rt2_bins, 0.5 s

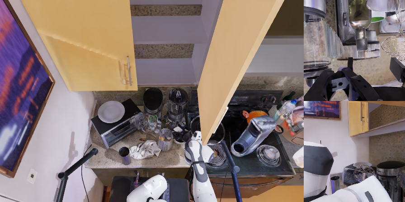R 452 -202 289, 78 56 -28, -57 82 4, 58. Camera -254 -26 1528, 61 0 -79, 0 -100 0

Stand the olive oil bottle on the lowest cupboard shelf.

0 152 136 111 132 121 146 78
